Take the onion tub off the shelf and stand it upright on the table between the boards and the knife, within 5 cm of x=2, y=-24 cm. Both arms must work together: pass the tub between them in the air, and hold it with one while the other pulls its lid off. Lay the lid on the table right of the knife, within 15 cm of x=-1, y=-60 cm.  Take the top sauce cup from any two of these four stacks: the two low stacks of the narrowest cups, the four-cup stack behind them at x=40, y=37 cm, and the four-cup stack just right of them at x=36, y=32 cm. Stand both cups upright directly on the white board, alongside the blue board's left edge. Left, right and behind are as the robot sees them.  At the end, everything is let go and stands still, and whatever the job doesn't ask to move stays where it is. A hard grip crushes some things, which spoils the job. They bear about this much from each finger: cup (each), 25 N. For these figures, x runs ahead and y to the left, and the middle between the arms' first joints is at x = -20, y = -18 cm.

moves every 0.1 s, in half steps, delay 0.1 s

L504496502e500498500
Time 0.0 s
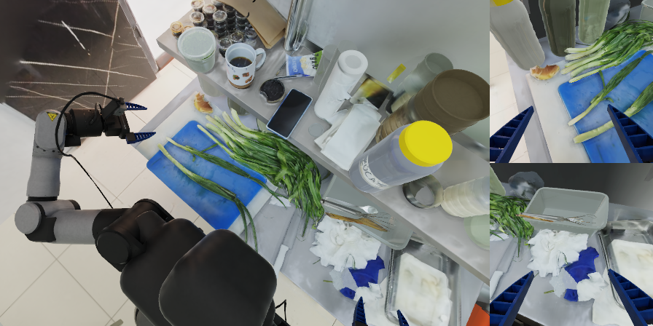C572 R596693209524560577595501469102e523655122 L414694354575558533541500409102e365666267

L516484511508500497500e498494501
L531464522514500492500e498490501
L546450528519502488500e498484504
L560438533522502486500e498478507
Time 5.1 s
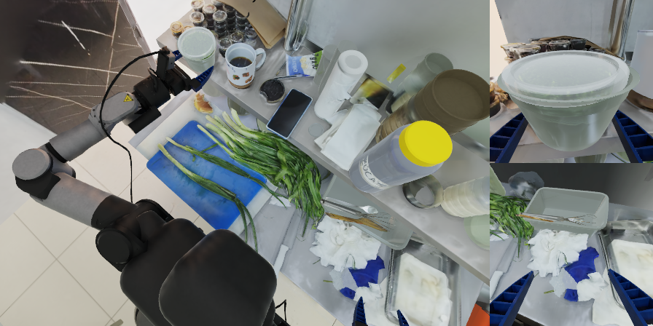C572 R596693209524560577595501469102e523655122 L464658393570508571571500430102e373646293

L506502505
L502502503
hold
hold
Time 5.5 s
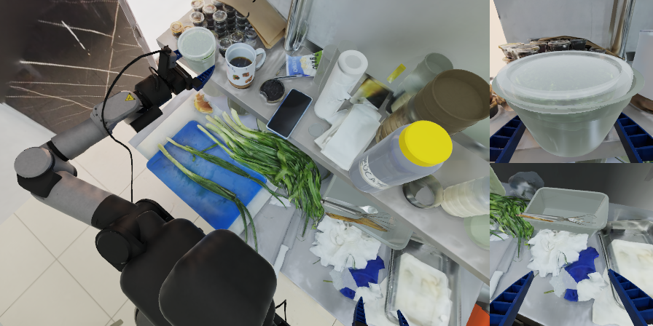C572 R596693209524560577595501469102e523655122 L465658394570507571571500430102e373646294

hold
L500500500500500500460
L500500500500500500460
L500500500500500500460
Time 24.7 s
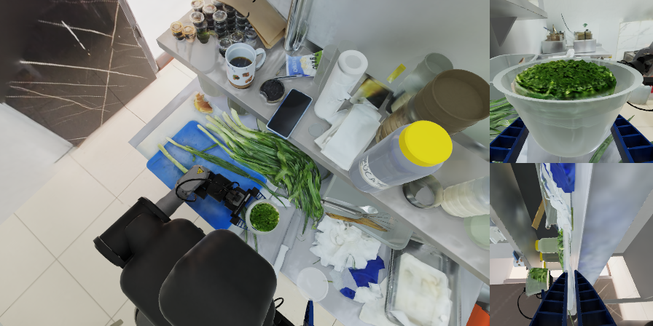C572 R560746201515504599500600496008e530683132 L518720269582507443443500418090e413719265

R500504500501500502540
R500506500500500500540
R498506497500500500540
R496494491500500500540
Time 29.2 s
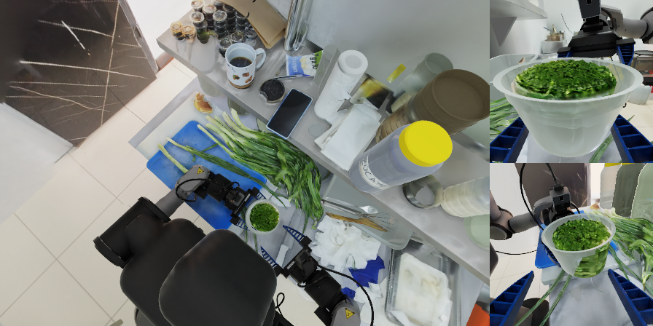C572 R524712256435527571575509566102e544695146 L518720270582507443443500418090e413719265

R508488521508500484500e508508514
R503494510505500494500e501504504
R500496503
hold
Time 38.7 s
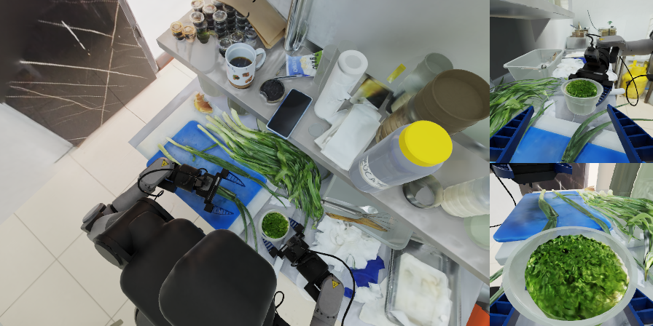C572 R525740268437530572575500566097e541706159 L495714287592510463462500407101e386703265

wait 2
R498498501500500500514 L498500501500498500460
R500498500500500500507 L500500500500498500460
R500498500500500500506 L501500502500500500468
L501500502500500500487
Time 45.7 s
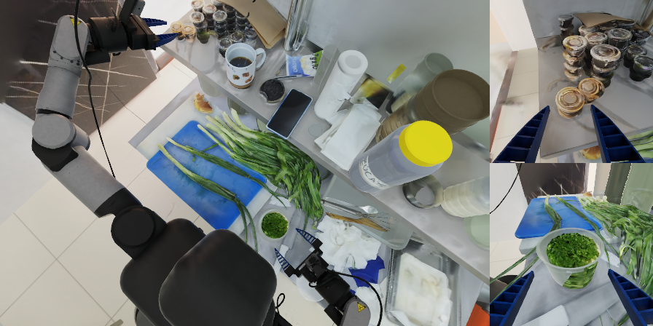C572 R537729254437529572575500566102e549694148 L439650414571543556562500422057e390631310

L508508507
L509508506
L506506505
L506506505
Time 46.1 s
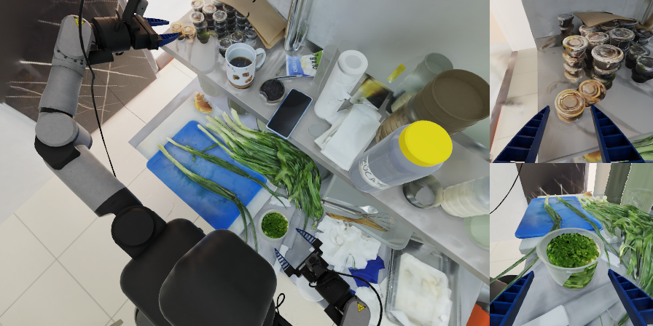C572 R537729254437529572575500566102e549694148 L441651416571543556562501422057e392631311

L508506504
L508508504
L509508506
L509508506
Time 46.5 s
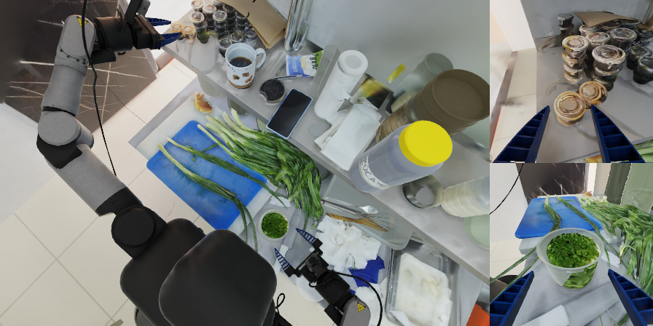C572 R537729254437529572575500566102e549694148 L442652417571543556562500422057e393631312

L506506505
L506506505
L506506505
L505504504
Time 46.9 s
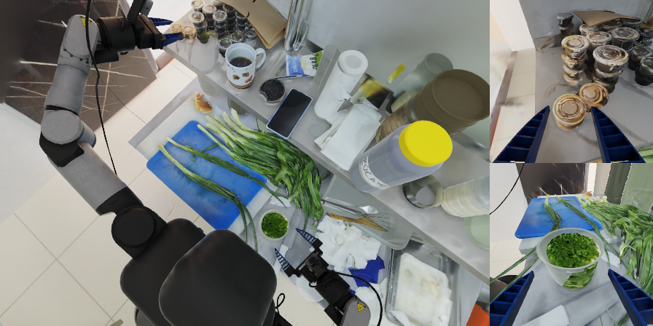C572 R537729254437529572575500566102e549694148 L444653418571543556562500422057e394632313

hold
hold
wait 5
L500500500500502500494
L500500500500502500494
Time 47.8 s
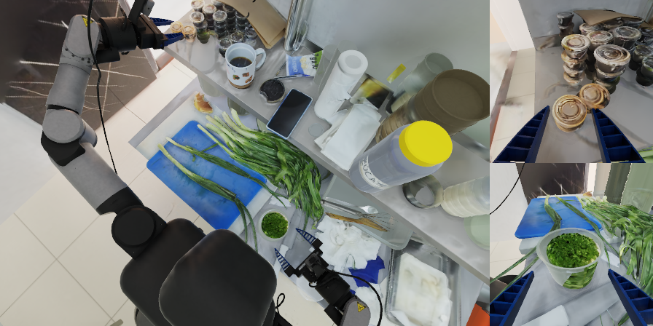C572 R537729254437529572575500566102e549694148 L444653418571543556562501422056e394632314

L500500500499500498488
L500500500500500500488
L499502498500500500488
L497502500500500500488
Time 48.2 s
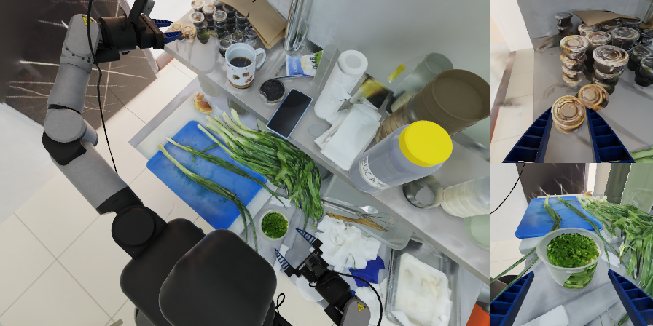C572 R537729254437529572575500566102e549694148 L444653418571543556562500421040e395632314

L497500500500500500488
L498500501500500500488
L502500499500500500488
L502500499500500500494
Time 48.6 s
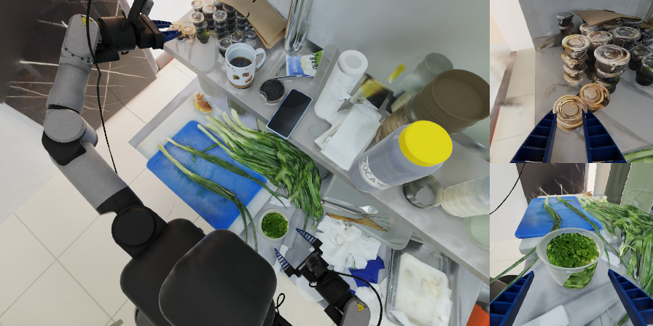C572 R537729254437529572575500566102e549694148 L444653418571543556562500421030e394632314

L502500499500500500494
L495492496500500500494
L488482491500500500504
L484472489
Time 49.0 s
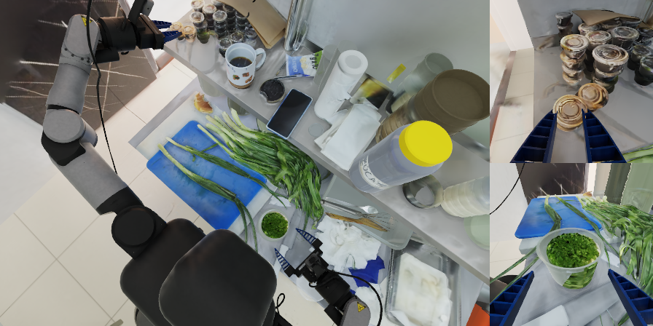C572 R537729254437529572575500566102e549694148 L443653417571543556562500421030e394632313

L488476494
L491478492
L489476488
L486470485
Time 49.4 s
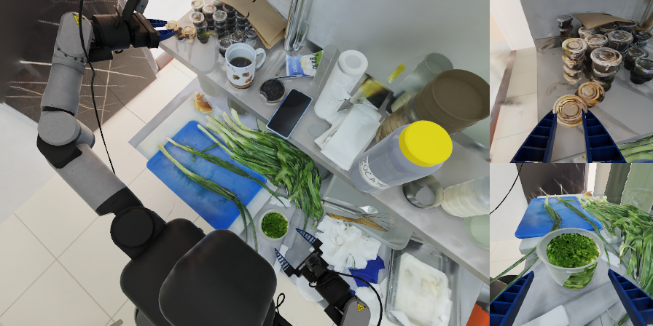C572 R537729254437529572575500566102e549694148 L441649415571543556562500421030e393631312

L493478490
L498488497
L502494499
L502494499
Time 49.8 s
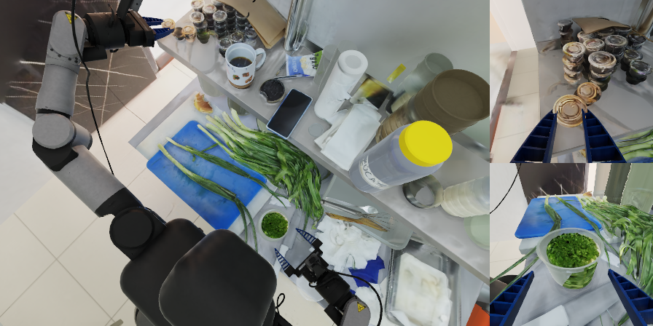C572 R537729254437529572575500566102e549694148 L439647414571543556562500421030e391630311

L502494499
L500494500
L498496501
hold
hold
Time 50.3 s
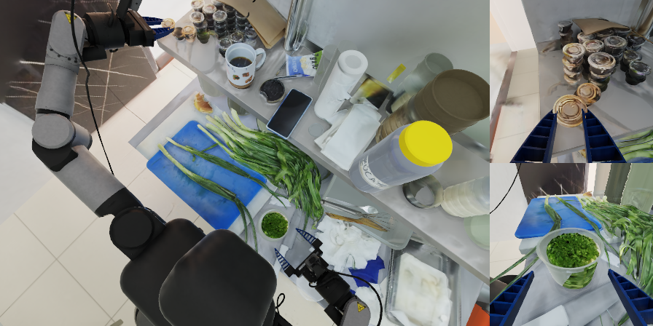C572 R537729254437529572575500566102e549694148 L439646414571543556562500421030e391630311

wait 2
L494500499501500502500e495500496
L472498499505496504500e486498488
L436498498509492508500e474498475
L402504496510488513500e465500466
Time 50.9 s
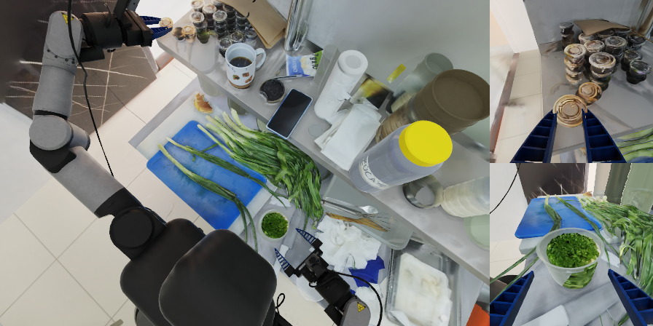C572 R537729254437529572575500566102e549694148 L436645414570542558563503422030e389630309

L378514491511486514500e455508456
L362532483511484514500e446520448
L355558476508482511500e440536443
L362590466504484509500e440552440
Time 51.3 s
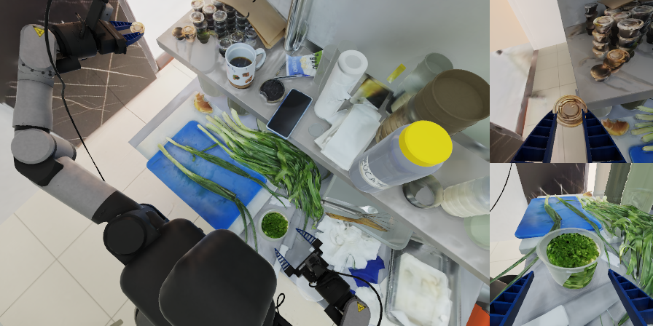C572 R537729254437529572575500566102e549694148 L411650411559544568569516430030e381633300

L380626457499488506500e447570442
L412658453494492499500e457588450
L456686451491498494500e469604458
L509700448488506491500e483612468
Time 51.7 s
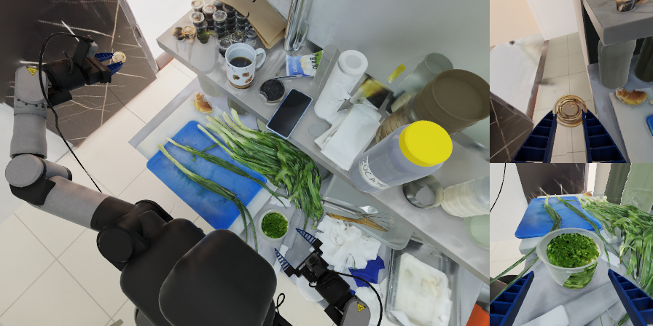C572 R537729254437529572575500566102e549694148 L389677402552546572574518435030e371647289

L558700447489514488500e499616478
L600686447489520486500e513614488
L630664450491522484500e524606495
L642632453494524485500e530592500
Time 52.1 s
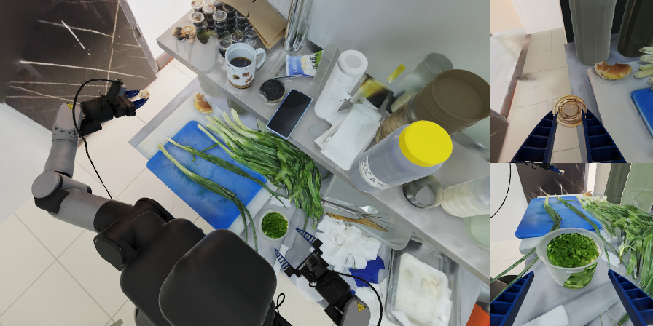C572 R537729254437529572575500566102e549694148 L401715392562547563567508427030e371669285

L636600458495522486500e532574503
L610568467497518490500e528554504
L569538478498512494500e518532504
L528516491e507512502
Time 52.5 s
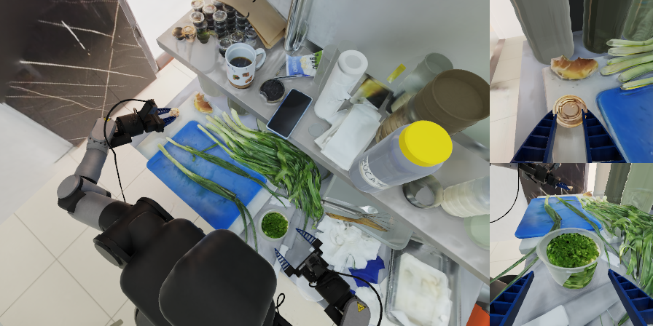C572 R537729254437529572575500566102e549694148 L425733384574543552557501418030e376683285

L508506497
L502504499
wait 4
L499506498
L500508500
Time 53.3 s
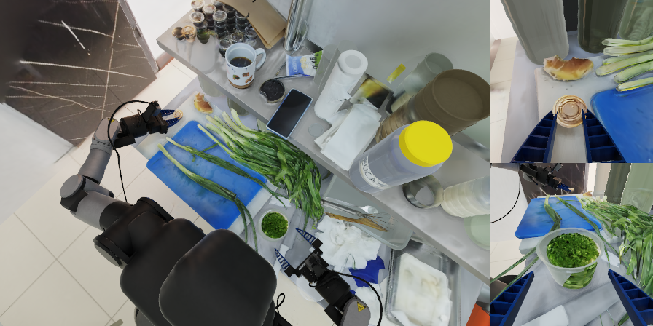C572 R537729254437529572575500566102e549694148 L427735384575543551556500417030e377684286

L502510499
L502510499
L500512497
L500510500
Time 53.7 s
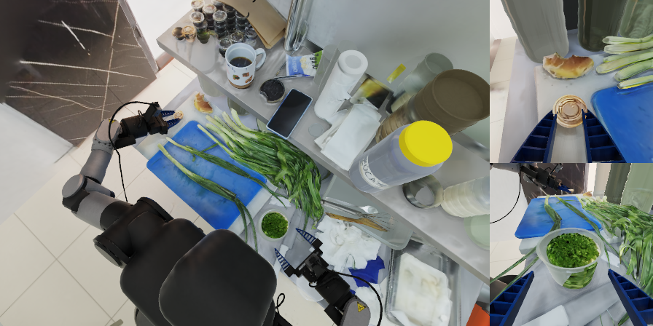C572 R537729254437529572575500566102e549694148 L427736384575542551556500417030e378685286

L500510500
L500510500
L500512497
L502512499
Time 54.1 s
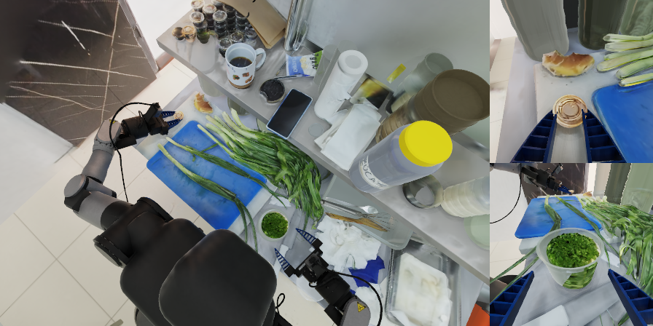C572 R537729254437529572575500566102e549694148 L427738384575542551556500417030e379686286

L502510499
L500510500
L499508498
L502504499
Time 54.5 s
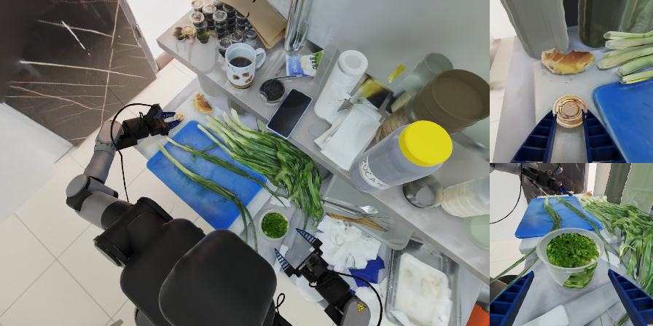C572 R537729254437529572575500566102e549694148 L427740384575542551556500417030e379687287

L502502499
hold
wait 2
L500502500500500500526
L500500500500500500526
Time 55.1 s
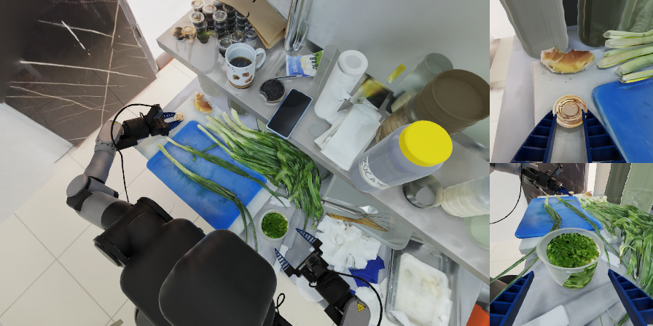C572 R537729254437529572575500566102e549694148 L427740384575543551556500417034e379687287

L500500500500500500518
hold
hold
hold
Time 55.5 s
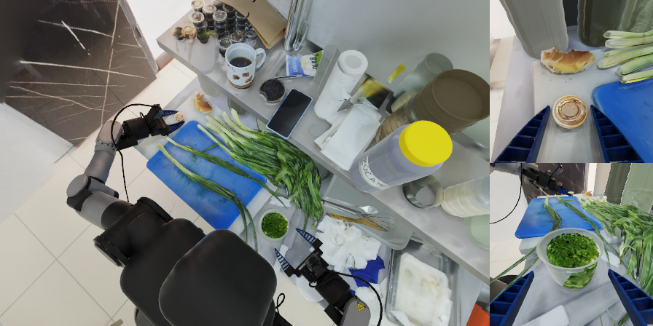C572 R537729254437529572575500566102e549694148 L427740384575542551556500417055e379687286

hold
L494490495
L488480491
L482474493
L485476494
L485476494
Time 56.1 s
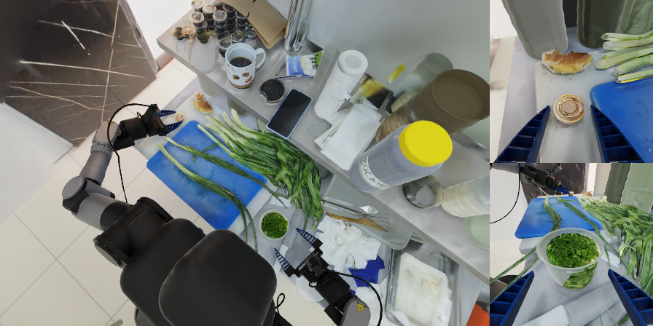C572 R537729254437529572575500566102e549694148 L425737382575543550556500417055e377685285

L485474494
L484472492
L487476492
L492486496
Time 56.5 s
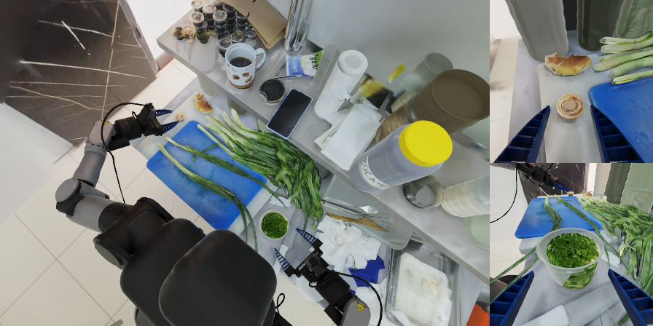C572 R537729254437529572575500566102e549694148 L422733380575543551556500417055e375683282

L497494500
L498496501
L500496503
L500496503
L501496502
L501496502
hold
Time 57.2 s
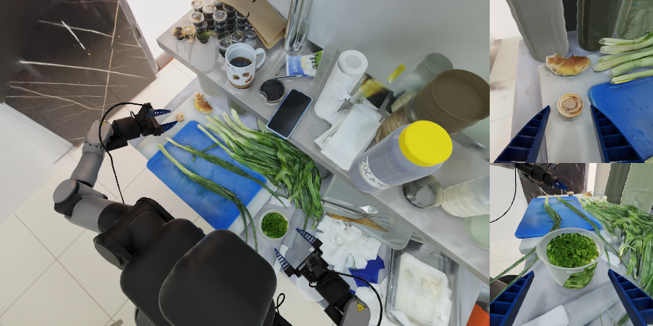C572 R537729254437529572575500566102e549694148 L422732380575543550556500417055e374682282

hold
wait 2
L494492505501498502500e496496498
L475474516500494503500e492484499
L450448530500488507500e485466504
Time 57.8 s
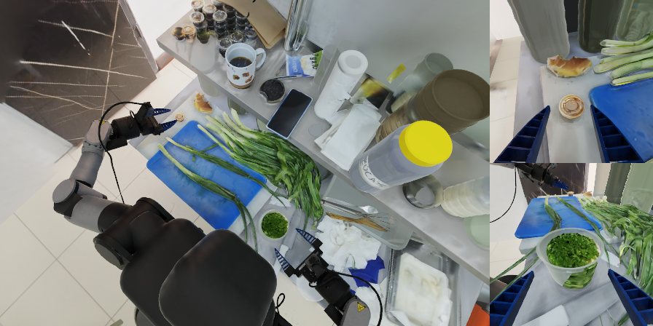C572 R537729254437529572575500566102e549694148 L421730381574543551557500418055e374681282

L432420543501484512500e479446506
L428392551502482513500e480432510
L434366559504482512500e482420516
L450346560506482511500e488410521
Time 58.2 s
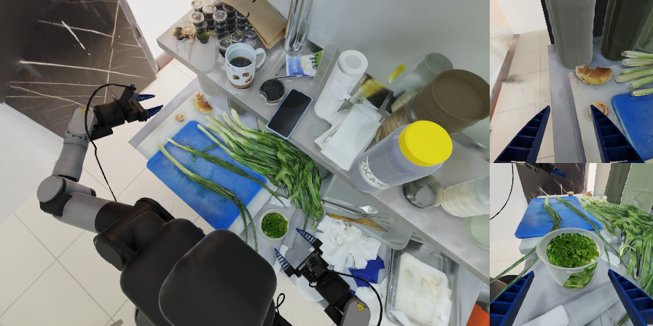C572 R537729254437529572575500566102e549694148 L408712390565547560566504425055e370670284

L474332562506484511500e496404525
L508326557507488510500e506404531
L544326552508490507500e515406534
L577338543507494502500e525412536
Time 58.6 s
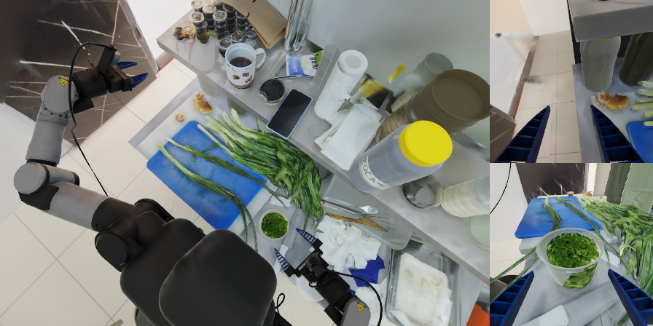C572 R537729254437529572575500566102e549694148 L406677402555548568574509434055e370651289

L605354534504500499500e534420542
L622378523502502496500e540432543
L632402513501504494500e544444542
L632426503500506493500e543456540
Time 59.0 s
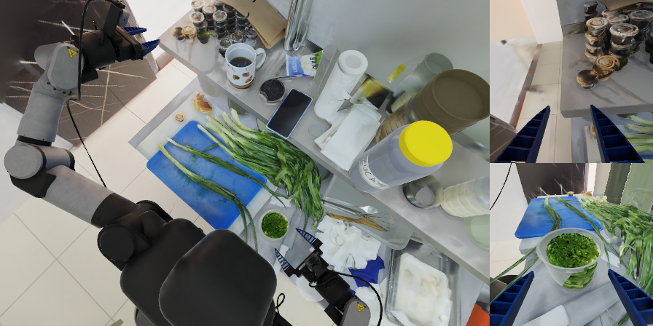C572 R537729254437529572575500566102e549694148 L428649409556544570575508435055e377636297

L623446498497508492500e540468537
L604462495494508492500e537478532
L576476495495504494500e528486524
L542488496e514492512
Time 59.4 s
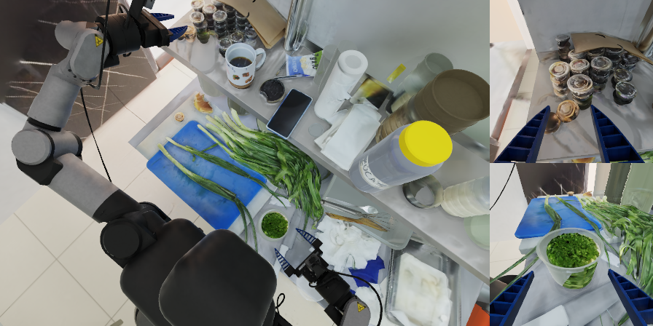C572 R537729254437529572575500566102e549694148 L452638408562543566573501431055e385630304

L516498498e505498504
hold
hold
hold
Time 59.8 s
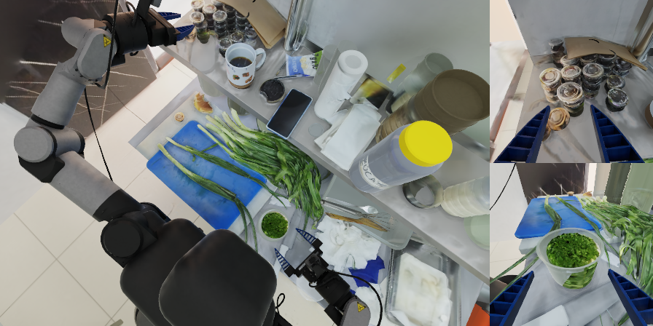C572 R537729254437529572575500566102e549694148 L455637408562542566572500431055e386629305

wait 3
L506504508
L511508514
L514512515
L512512513
L511510512
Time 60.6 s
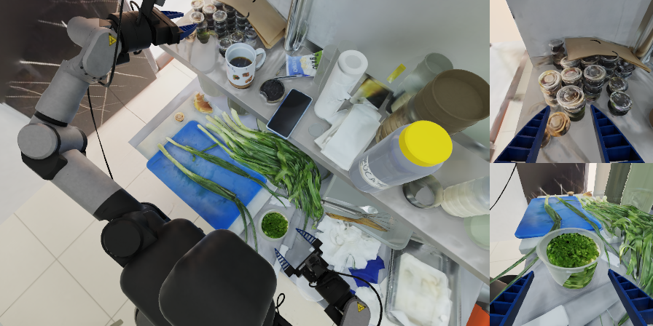C572 R537729254437529572575500566102e549694148 L458638410562542566573501431055e388629307

L510510510
L507510510
L506508508
L506508508
